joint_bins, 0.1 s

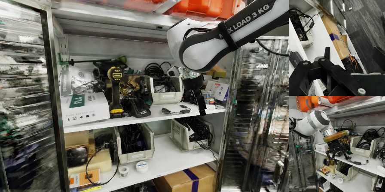R joints 3 0 6 -114 -32 110 -36, 558 -35 67, 4 -47 -88, -83 48 -29, 72. Camera 152 433 240, 87 -44 -21, -45 -89 2

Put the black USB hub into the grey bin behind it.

129 134 129 134 121 128 119 205
